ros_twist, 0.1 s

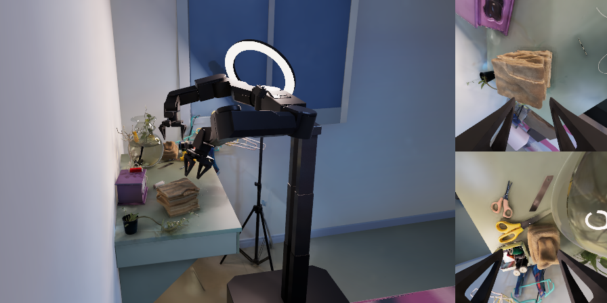R 547 -439 120, 0 16 -99, 94 -34 -5, 93. L 522 119 140, 41 15 -90, -83 -34 -43, 57. Base. Camera 716 1666 807, -20 -92 -34, -98 21 0

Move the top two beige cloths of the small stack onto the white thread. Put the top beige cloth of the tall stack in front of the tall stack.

right_twist: {linear: {x: 0.050, y: -0.144, z: -0.060}, angular: {x: -0.11, y: 0.09, z: 0.34}}
right_gripper: {position: 0.094}
left_twist: {linear: {x: 0.010, y: -0.003, z: -0.023}, angular: {x: -0.01, y: -0.03, z: -0.01}}
left_gripper: {position: 0.058}
cmd_vel: {linear: {x: 0.000, y: 0.000}, angular: {z: 0.00}}
